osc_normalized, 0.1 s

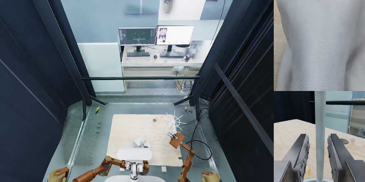R 550 -335 124, 67 74 -1, 74 -67 -3, 15. L 425 -18 78, 78 24 -58, 29 -96 0, 84. Camera -45 -28 1450, 68 3 -73, 2 -100 -2

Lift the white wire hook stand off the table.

[0.000, -0.003, 0.000, 0.000, 0.000, 0.000, 1.00, 0.004, -0.001, 0.002, 0.000, 0.000, 0.000, -1.00]
